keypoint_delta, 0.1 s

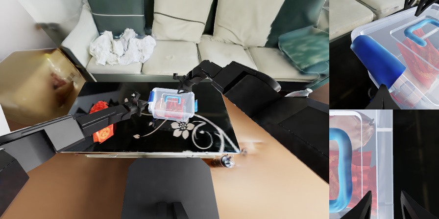R 93 542 463, -48 87 9, 13 -3 99, 35. L -115 543 366, 66 41 63, 69 0 -72, 0. Base. Camera 696, -1 86 50, 100 1 0

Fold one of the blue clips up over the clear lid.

R489492489503500484504506494 L500500501499499500499499500 B500500500
